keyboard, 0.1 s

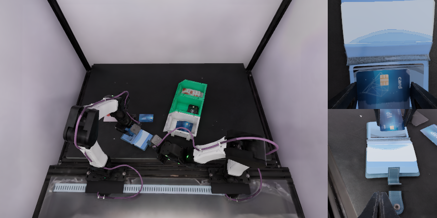R -63 893 304, -70 58 43, 53 0 85, 0. L -198 927 418, 25 95 -17, -52 -1 -85, 53. Camera 965, -1 86 51, 100 2 0

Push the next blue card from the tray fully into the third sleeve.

L> f2 x4
